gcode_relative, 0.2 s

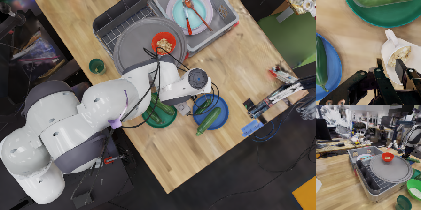R 600 42 94, -3 3 -100, -32 95 4, 27. Camera 438 -36 1140, 3 6 -100, 90 -43 0

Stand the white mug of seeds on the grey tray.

G91 G1 X0.0 Y0.2 Z-4.9 A0.0 B0.0 C0.0 S26.3
